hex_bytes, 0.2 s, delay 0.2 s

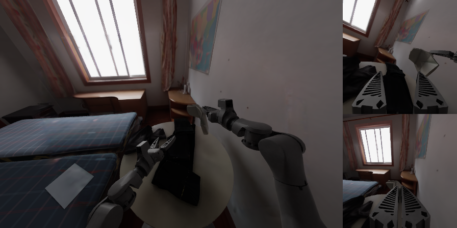R 215 316 561, -22 21 95, 97 0 22, 9. L -45 468 437, 43 12 89, 83 -44 -34, 119. Base. Camera 668, -1 54 84, 100 2 0

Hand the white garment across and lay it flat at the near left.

800800800800800800FFF710AE790B79381B811023800800800
